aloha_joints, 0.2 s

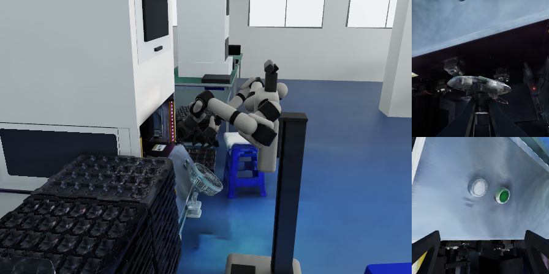R joints 31 108 17 -147 -105 -10 -6, 379 -168 -1, 59 46 -67, -63 78 -2, 88. L joints 38 96 87 -128 -44 -74 -27, 395 278 208, 56 -12 -82, 31 95 7, 13. Camera 66 1790 782, 13 -93 -34, -99 -13 0
[0.668, 1.683, 1.521, -2.237, -0.769, -1.294, -0.475, 0.15, 0.538, 1.890, 0.295, -2.568, -1.835, -0.182, -0.108, 0.98]

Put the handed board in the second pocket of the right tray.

[0.679, 1.734, 1.515, -2.316, -0.857, -1.239, -0.355, 0.00, 0.611, 1.946, 0.456, -2.582, -1.765, -0.176, -0.063, 1.00]
